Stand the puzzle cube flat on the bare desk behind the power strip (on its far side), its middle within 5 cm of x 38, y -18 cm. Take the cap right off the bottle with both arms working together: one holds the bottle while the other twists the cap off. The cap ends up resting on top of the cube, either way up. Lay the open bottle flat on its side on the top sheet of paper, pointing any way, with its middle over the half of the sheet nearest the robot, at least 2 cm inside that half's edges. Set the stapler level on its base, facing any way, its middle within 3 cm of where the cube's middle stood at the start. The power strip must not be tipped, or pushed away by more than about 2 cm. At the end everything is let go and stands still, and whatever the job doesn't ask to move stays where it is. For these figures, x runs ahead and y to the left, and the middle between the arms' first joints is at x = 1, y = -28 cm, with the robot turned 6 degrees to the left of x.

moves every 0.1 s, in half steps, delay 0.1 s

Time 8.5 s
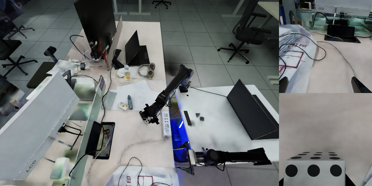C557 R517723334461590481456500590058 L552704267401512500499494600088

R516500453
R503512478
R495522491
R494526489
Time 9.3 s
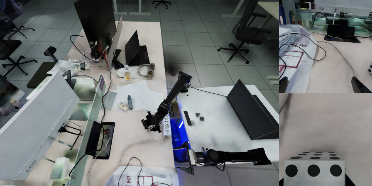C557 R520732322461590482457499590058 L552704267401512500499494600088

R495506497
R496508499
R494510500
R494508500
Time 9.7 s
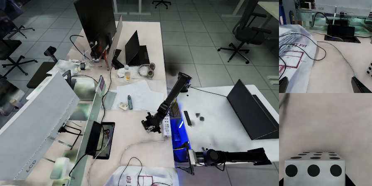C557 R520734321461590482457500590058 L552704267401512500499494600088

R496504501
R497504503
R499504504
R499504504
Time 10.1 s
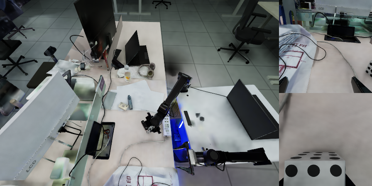C557 R520734321459589481457500590058 L552704267401512500499494600088

R499504504
R499504504
R499504504
R499504504
R497504505
R499504504
R499502504
R499502504502500499531
R499502504502500499531
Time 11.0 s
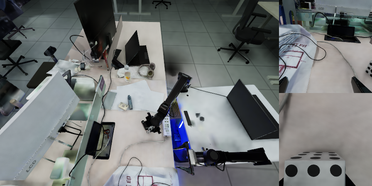C557 R520734321459589481457500590060 L552704267401512500499494600088

R504466505502500499525
R509422501498500501507
R507390521496502508500
R507382540494506513500
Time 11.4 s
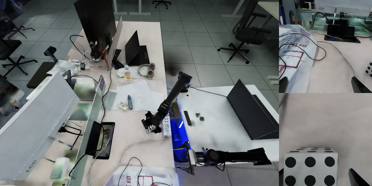C557 R521731323460590484458497590087 L552704267401512500499494600088

R499422561495508516500
R491462570495510518500
R482480573494510521500
R484478541494506519500
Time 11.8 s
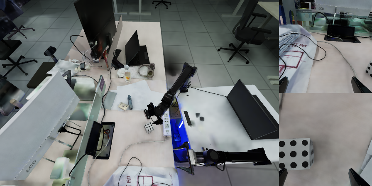C557 R521718336451586486463494593087 L552704267401512500499494600088

R483474537492506520500
R485478551492506521500
R480476568493510523500
R480474542494506519500
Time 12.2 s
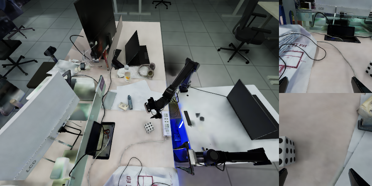C557 R519717347441580488469492595087 L552704267401512500499494600088

R483476539492506520500
R485478551492506521500
R480476568494510525500
R480474542494506521500
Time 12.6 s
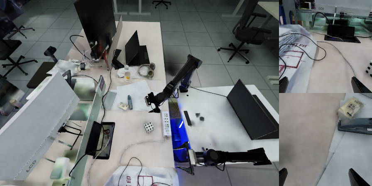C557 R517716359432573490476491597087 L552704267401512500499494600088

R481476540494504521500
R483478552493506523500
R480476568494508525500
R482474542494506519500
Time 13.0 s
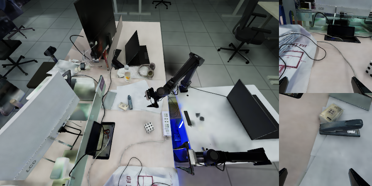C557 R515715370424564493482489598087 L552704267401512500499494600088

R484474541494504519500
R484478554493506523500
R481476565494508525500
R485474537494502521500
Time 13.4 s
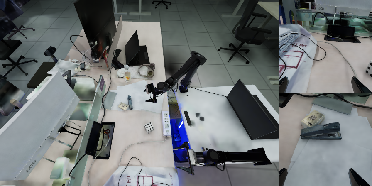C557 R513714382417555498490489599087 L552704267401512500499494600088

R485474537494502521500
R483478550493502523500
R479478566494506525500
R483474537494502521500
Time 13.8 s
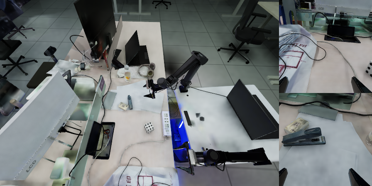C557 R511713392412548501496490599087 L552704267401512500499494600088

R482476535494500521500
R480480549495502523500
R479484564495504525500
R483482537496500520500
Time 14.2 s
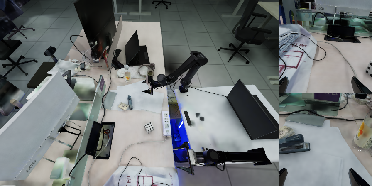C557 R509713404408538506503492600087 L552704267401512500499494600088

R482482535496498520500
R478486549496500520500
R477490564497504522500
R483484537498500520500
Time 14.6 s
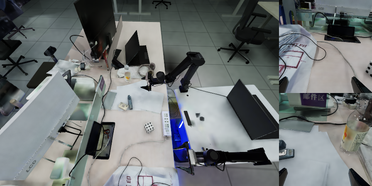C557 R506714417405529511509494599087 L552704267401512500499494600088

R480486534498498520500
R477492545498498520500
R478494554498502520500
R481488538500500519500
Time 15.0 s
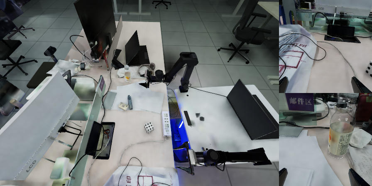C557 R503716426404523514513496599087 L552704267401512500499494600088

R482484527499498517500
R484484522501496515500
R485486518501496515500
R487486513500496513500
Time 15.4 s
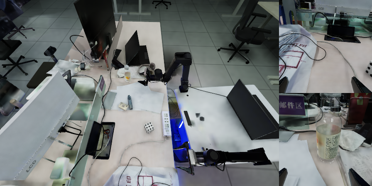C557 R500718435403516517517498599087 L552704267401512500499494600088

R488484508499496511500
R490484508501496510500
R490486508501496510500
R490486508501496508500
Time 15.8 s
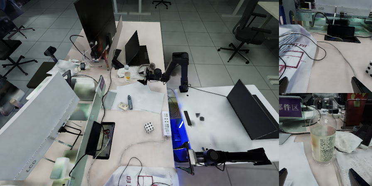C557 R499718438403514518518498598087 L552704267401512500499494600088

R491486505501496508500
R492486501501496508500
R494486496501496508500
R494482494500494506500
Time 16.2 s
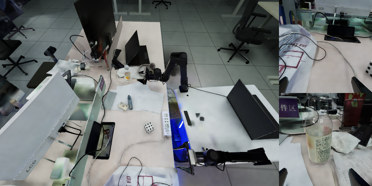C557 R499719440402512518518499598087 L552704267401512500499494600088

R496484493500494506500
R496486493500496506500
R496484493500496506500
R496488495
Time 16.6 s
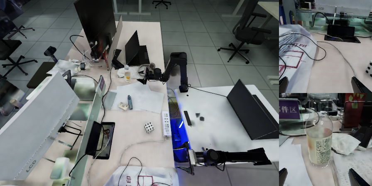C557 R498718440402511518518499598087 L552704267401512500499494600088

R497494497
R499494498
R499496498
hold
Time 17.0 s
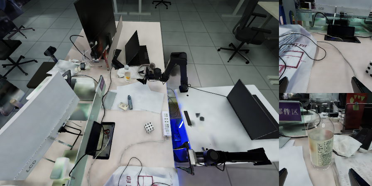C557 R498717440402510517517499599087 L552704267401512500499494600088

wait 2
R470500506
R440502511
R450512508
R451520505498500494500
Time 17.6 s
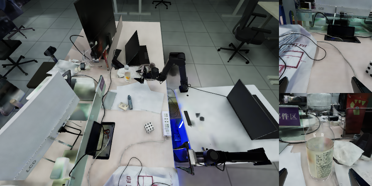C557 R491715441402507517517499599087 L552704267401512500499494600088

R446516507
R446516509
R465516507
R470514506
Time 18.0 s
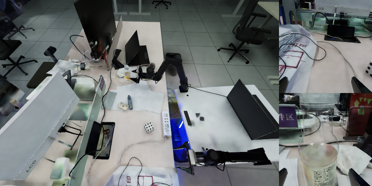C557 R481717442402508516516499599087 L552704267401512500499494600088

R472512505
R474512504
R480514504
R485512505
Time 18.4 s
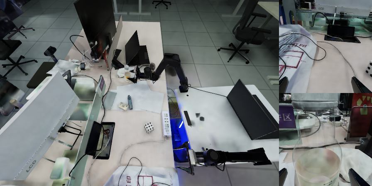C557 R476717443402508516516499599087 L552704267401512500499494600088

R485510505
R485510505
R484512503
R489512504
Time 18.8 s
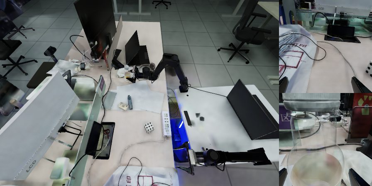C557 R473717443402508516516499599087 L552704267401512500499494600088

R494510502
R499510503
R499510503
R499510503
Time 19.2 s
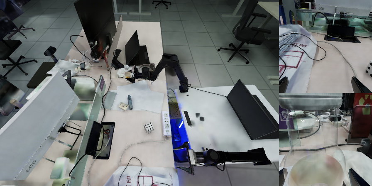C557 R472718444402509516516499599087 L552704267401512500499494600088

R498506501
hold
hold
hold
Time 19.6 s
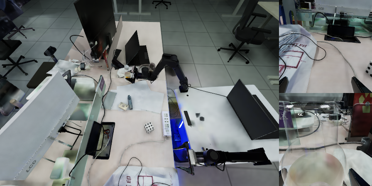C557 R472719444402510516516499599087 L552704267401512500499494600088

hold
R500500500500500500460 L500500500500500500472
R500500500500500500460 L500500500500500500472
R500500500500500500460 L500500500500500500485
R500500500500500500460
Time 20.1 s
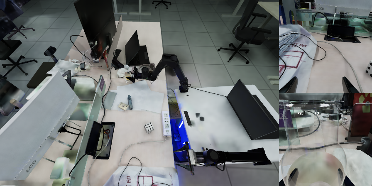C557 R472719444402510517517499599056 L552704267401512500499494600062

R500500500500500500460
R500500500500500500460
R500500500500500500460
R502476499 L493490523494510500500
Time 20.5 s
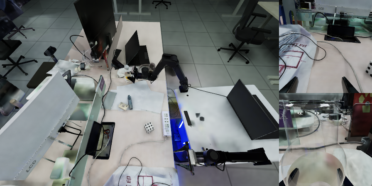C557 R472719444402510517517499599054 L552704267401512500499494600061

R504450499 L484480547487522500500
R511428490504496501490 L479464559482528504500
R517422482508492499490 L476454562482530508500
R515446482510492497490 L482462548485524507500
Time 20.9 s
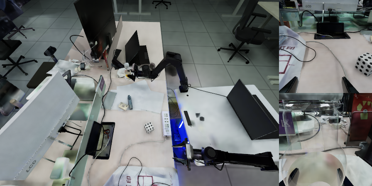C557 R473710443402510516516499599054 L549703276402515513514501599061

R522464470513486496490 L483464550484524508500
R533474460519482494490 L480464561480530504500
R526476464518484496490 L485468549485524505500
R524482463518484498490 L483468550485524507500
